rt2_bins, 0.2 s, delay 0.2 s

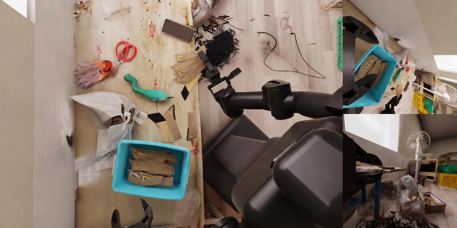R 478 -230 7, 95 -30 -9, -10 -3 -99, 23. L 256 440 293, 74 -30 -59, -38 -93 0, 94. Camera 338 124 1190, 3 -3 -100, -72 -70 0

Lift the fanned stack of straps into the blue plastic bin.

0 128 128 128 128 128 128 255 128 128 128 128 128 128 0
